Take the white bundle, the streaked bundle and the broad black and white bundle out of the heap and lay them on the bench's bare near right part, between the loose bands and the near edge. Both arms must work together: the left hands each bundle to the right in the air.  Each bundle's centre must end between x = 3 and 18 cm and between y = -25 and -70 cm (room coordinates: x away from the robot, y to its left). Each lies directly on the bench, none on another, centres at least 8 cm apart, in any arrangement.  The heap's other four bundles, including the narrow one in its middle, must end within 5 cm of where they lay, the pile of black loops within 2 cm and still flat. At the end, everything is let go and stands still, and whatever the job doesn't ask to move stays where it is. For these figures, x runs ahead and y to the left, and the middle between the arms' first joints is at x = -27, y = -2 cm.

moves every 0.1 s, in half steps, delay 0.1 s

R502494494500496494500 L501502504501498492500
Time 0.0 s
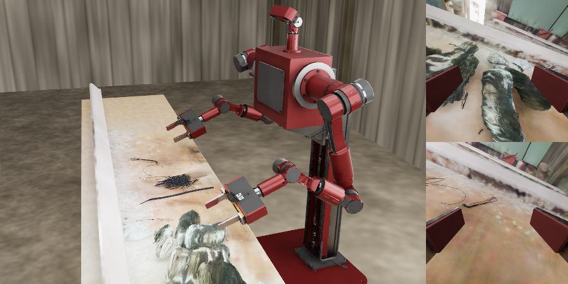C520 R447688793412538470458469585092e571684861 L499686587412536470459472587092e624698640

R505494491502492488500 L503512510504496482500
R504488489502488484500 L502510513506494479500
R505484485503484480500 L502510513505494474500
R505484487504486484500 L502510513504494476500
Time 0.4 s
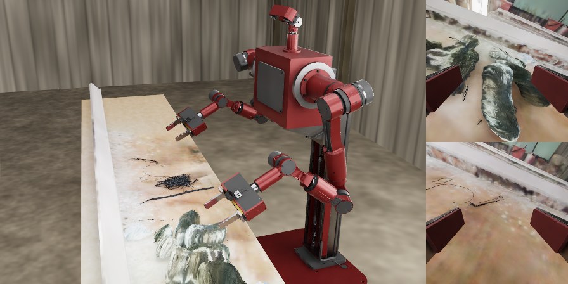C520 R449687790419547464448474582092e561685865 L499687589418548468453475585092e615699641

R505482487502486484500 L502508513504494476500
R505486487502486482500 L503510514505494474500
R502484488502486484500 L501508515504494476500
R501490492500492489500 L500506511503496486500
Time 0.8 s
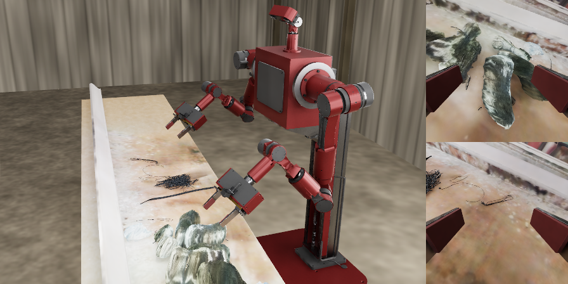C520 R450683787431557456436480575092e544684869 L499688591429562466445482582092e599699643

R499492496501494492500 L502506507502498488500
R503490492502490488500 L503508510504496482500
R503490492502490488500 L502508511504496482500
R503490492502492490500 L503508510504496484500
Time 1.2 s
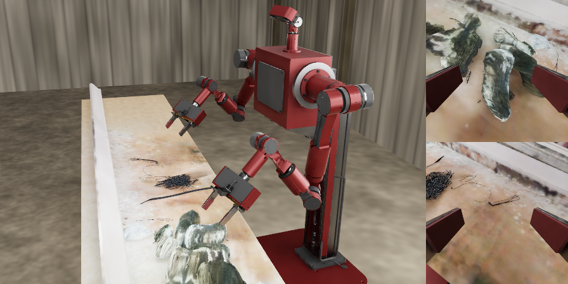C520 R451680785439563452430485570092e533683869 L499689593437570466441486580092e589697644

R503492492499494491500 L504508508503496486500
R500492494499494491500 L503506510502498488500
R502494494501494492500 L504506508504498489500
R502494494500494494500 L504506508504498489500
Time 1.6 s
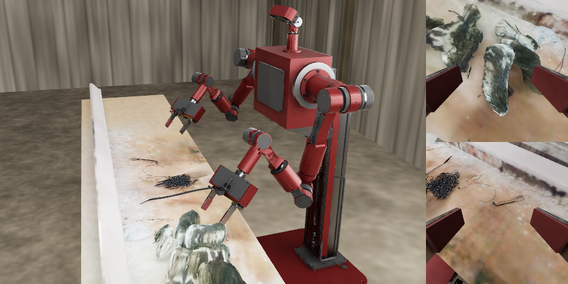C520 R452678783446567449425490566092e524683868 L498690594445576466439490578092e582695644

R500494494500496494500 L504506508502498490500
R499496496500496494500 L504506508501498492500
R499496496500496494500 L504506508503498492500
R501498496502496494500 L504506506503498492500
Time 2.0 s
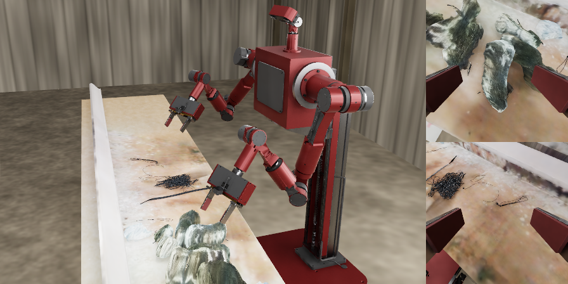C520 R452677782451569447423493563092e518682866 L498690595450579466437493577092e577693644

R501496498501496496500 L504506506501498492500
R501496498499496496500 L504506506501498492500
R501498496 L504506506503500492500
R501498496499498496500 L504506506503500492500
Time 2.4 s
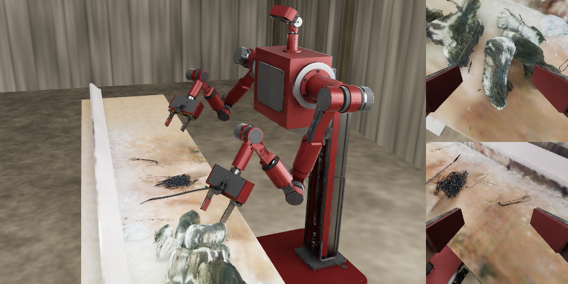C520 R452676781455571446421495561092e514681865 L499690596454582466436496576092e574692644

R501498496500496494500 L504506506503498492500
R499496496500496494500 L504506508503498492500
R499496496 L504506508503498492500
R501496496499498496500 L504506506501498492500
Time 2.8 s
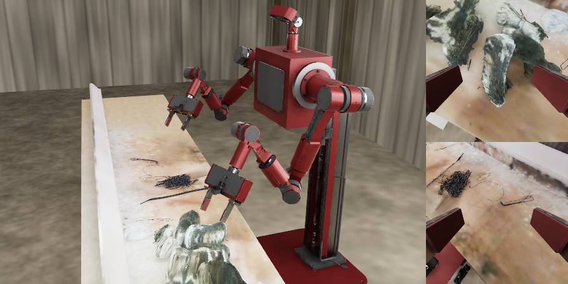C520 R453675781458573446419498559092e510680864 L499691597458584466435498576092e571691644

R501498496500496494500 L504506506501498492500
L502504505
L503504503
L505504504
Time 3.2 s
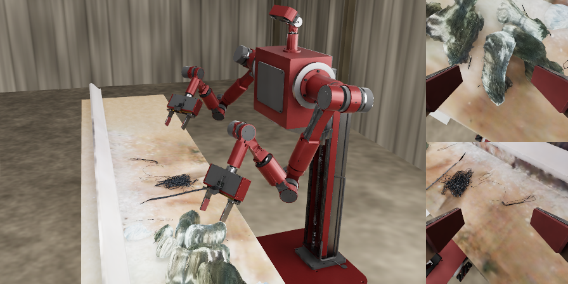C520 R453674780461574445418500557092e507680863 L498691597461586466434500575092e569690644

L505504504
L505506504
L504504501
hold
L502506501
L501510503
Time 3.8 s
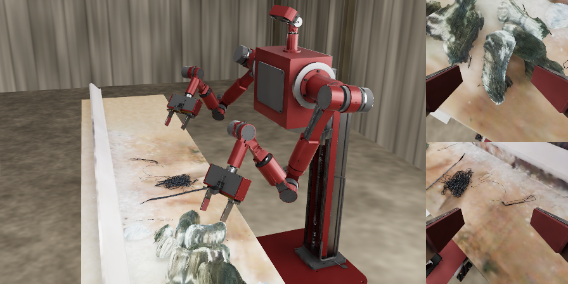C520 R453674780461574445418500557092e507680863 L499691597461586466434500575092e569690645

L501518503502504501500
L503524503
L503526503
L504526501
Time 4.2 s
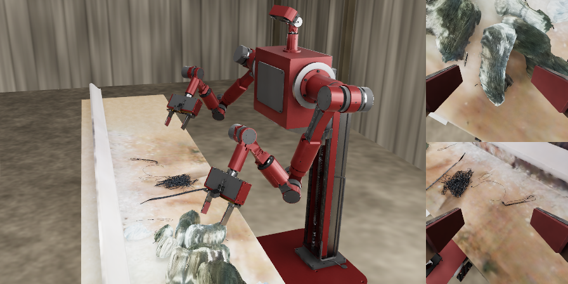C520 R453674780461574445418500557092e507680863 L499695598461586468435499576092e572691646

L502526501
L502526501
L502526501
L502526501
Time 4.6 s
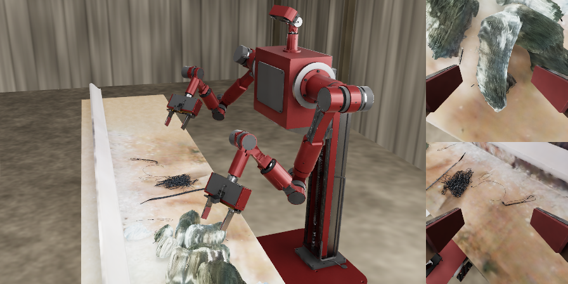C520 R453674780461574445418500557092e507680863 L499700599461586468435499576092e577693647

L502526501
L500526500
L500526500
L503524499
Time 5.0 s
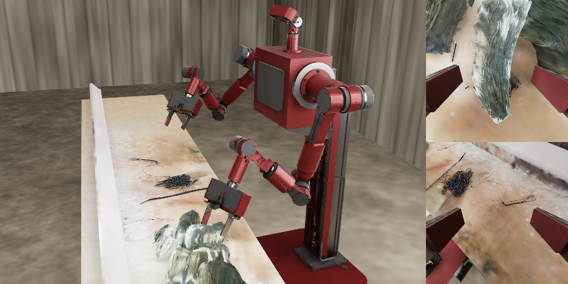C520 R453674780461574445418500557092e507680863 L499706599461586468435499576092e581694647

L502520501
L502514501
L500508500500502500460
L500502500500502500460
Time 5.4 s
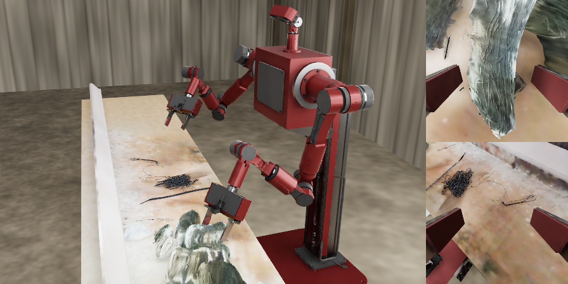C520 R453674780461574445418500557092e507680863 L499709599460586468435499576081e584695647

L502500501500500500460
L502502501500500500460
L500502500500500500460
L500500500500500500460
